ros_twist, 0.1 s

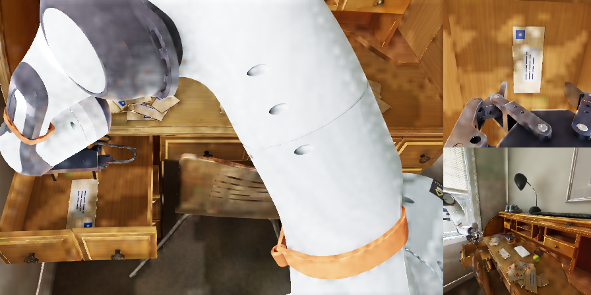R 509 312 -57, 0 0 -100, 19 98 0, 87. Camera -70 233 713, 58 -29 -76, -32 -94 11

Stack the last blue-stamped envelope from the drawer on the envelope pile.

twist: {linear: {x: -0.013, y: 0.008, z: -0.073}, angular: {x: 0.00, y: 0.00, z: 0.00}}
gripper: {position: 0.087}
